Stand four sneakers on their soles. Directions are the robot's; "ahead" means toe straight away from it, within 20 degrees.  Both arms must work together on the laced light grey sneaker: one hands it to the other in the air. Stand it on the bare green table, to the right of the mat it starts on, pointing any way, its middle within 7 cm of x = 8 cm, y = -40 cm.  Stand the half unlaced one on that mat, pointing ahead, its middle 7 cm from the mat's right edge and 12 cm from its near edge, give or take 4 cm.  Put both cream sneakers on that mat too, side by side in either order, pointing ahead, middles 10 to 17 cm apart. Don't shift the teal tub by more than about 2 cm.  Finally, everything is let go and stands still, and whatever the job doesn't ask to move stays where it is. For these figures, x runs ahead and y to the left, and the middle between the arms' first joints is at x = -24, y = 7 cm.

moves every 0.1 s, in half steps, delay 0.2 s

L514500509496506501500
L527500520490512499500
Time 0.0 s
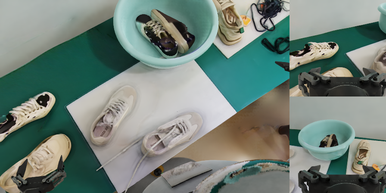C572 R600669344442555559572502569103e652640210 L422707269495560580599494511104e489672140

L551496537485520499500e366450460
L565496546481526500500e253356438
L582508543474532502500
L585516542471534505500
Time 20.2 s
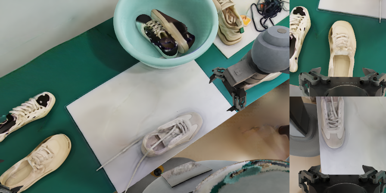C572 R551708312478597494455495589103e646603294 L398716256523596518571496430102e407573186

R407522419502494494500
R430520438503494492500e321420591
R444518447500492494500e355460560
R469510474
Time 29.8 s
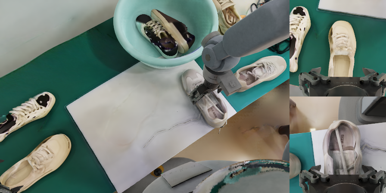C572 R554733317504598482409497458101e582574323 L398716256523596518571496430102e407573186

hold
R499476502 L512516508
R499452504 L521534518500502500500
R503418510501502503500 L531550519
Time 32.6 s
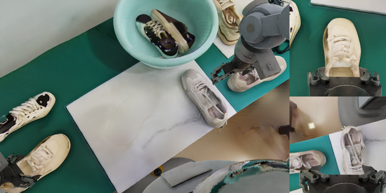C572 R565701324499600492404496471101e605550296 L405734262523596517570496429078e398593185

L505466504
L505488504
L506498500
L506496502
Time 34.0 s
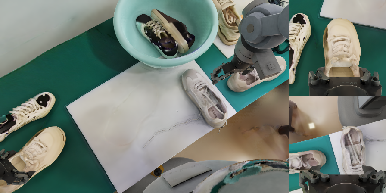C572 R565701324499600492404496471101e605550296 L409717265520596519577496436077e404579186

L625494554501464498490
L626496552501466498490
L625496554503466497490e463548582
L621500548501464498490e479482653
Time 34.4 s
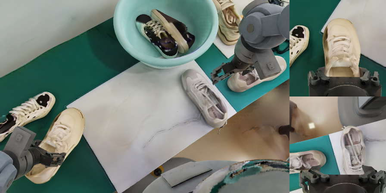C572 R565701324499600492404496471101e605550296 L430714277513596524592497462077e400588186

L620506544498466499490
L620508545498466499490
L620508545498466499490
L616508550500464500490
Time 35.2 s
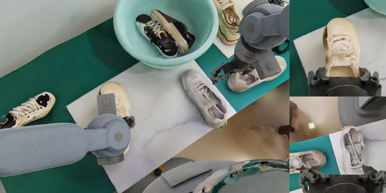C572 R565701324499600492404496471101e605550296 L480716298496596528597497523077e412594257

L533578516498484499490
L513574511
L493562502e494566498
L496550501e488562492
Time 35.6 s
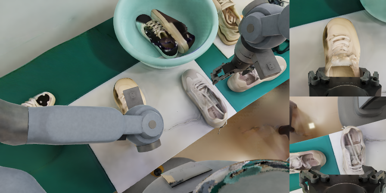C572 R565701324499600492404496471101e605550296 L489727303494596529594496533077e420610271

L499526502499498497524
L499508504500500500524
L497502501500500500520
L498502499500500500506
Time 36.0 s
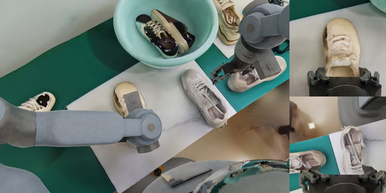C572 R565701324499600492404496471101e605550296 L489734303494596529594496533094e420619272

L498502499
L498504499
L498504499
hold
hold
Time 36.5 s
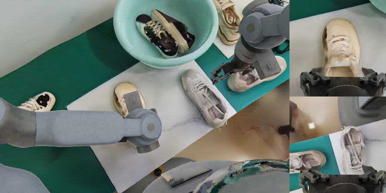C572 R565701324499600492404496471101e605550296 L489734303494596529594496533099e419618271

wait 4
L502474494
L503448491
L503408486501504498500
L496388480501506498500
L454408486503518499500e431450411
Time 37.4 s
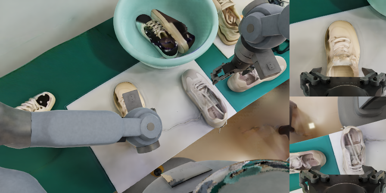C572 R565701324499600492404496471101e605550296 L488728301493596528594497534099e417615268

L413440489502530501500e406460362
L386466486500530500500
L385476490500534500500
L379484490500532500500
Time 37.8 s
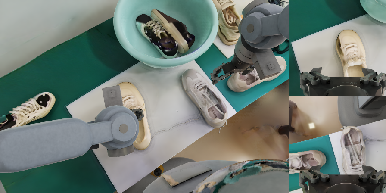C572 R565701324499600492404496471101e605550296 L475712299498596529598496518099e404605248

L380484492500530500500
L375490495500530500500
L374494499502530501500
L365498498501528503500
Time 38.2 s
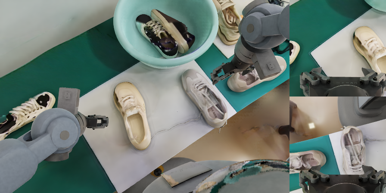C572 R565701324499600492404496471101e605550296 L448709298508596528599495487099e394600212

L357498497501530504500e523428459
L355502497499530502500e513466469
L361506499499528502500
L362510501501528503500
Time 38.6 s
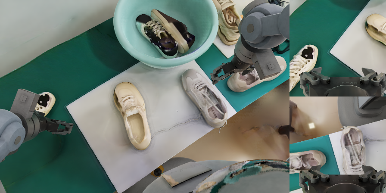C572 R565701324499600492404496471101e605550296 L427710297514596525594495466099e397589201

L365510500501530503500
L365514498501530503500e501488545
L363516497499530502500e497502552
L383516496499524504500
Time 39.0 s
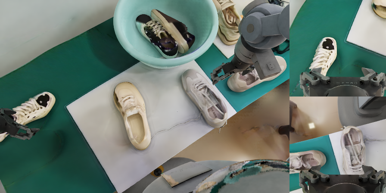C572 R565701324499600492404496471101e605550296 L399713296521595521581495441099e398587204

L404510503501518503500
L452502505502510501500
L477498507
L500496506
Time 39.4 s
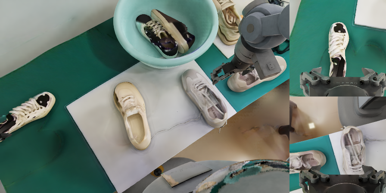C572 R565701324499600492404496471101e605550296 L382716295523596517572495431099e397588211

L502498505
L502498505
L502498505
L502498505
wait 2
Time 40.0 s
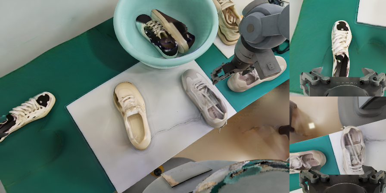C572 R565701324499600492404496471101e605550296 L380715296523596518572496430099e397589212

hold
L511516512
L518536521
L523552520
L521558520
L518558517
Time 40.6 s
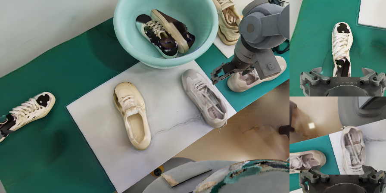C572 R565701324499600492404496471101e605550296 L384722300523596518571496430099e397591217

L513554513
L508548509
L508542509
L502522505
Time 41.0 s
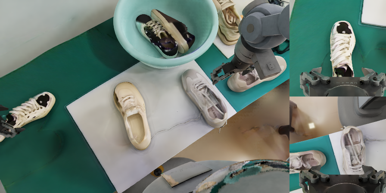C572 R565701324499600492404496471101e605550296 L387732302523596518571496430099e396595224

L499506502
L495498502
Le496504492
hold
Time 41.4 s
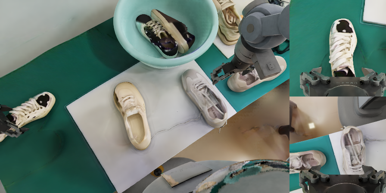C572 R565701324499600492404496471101e605550296 L388736303523596518571496430099e396598227

hold
hold
hold
L499500497499498502460
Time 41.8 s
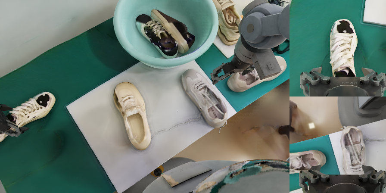C572 R565701324499600492404496471101e605550296 L388735304523596518571496430099e396598226

L499500497499500502460
L504500501500502500460
L504500501500500500460
L501500503500500500460
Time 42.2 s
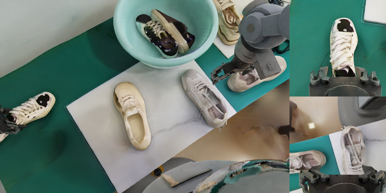C572 R565701324499600492404496471101e605550296 L387736303522596518572496430064e396598226

L499500502500500500460
L499500502500500500460
L499500502500500500460
L499482502
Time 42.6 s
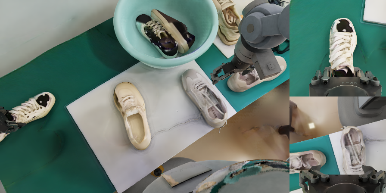C572 R565701324499600492404496471101e605550296 L387736303522596518572496430050e396598226

L501464503
L501448503
L500444500
L500466500
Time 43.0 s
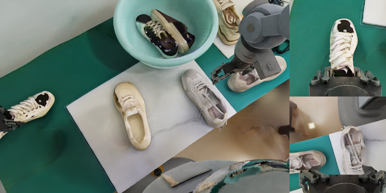C572 R565701324499600492404496471101e605550296 L387731303522596517572496430049e396596224

L502488501
L504500495
hold
hold
